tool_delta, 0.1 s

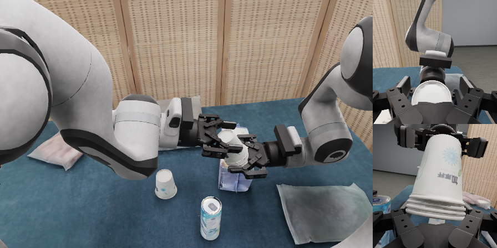R 105 591 519, -100 0 -8, -8 -15 99, 69. L 115 503 514, 98 19 5, 5 1 -100, 78. Camera 771, -2 66 75, 100 3 0

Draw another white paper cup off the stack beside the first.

R500500500500500500499 L497495501503500497501
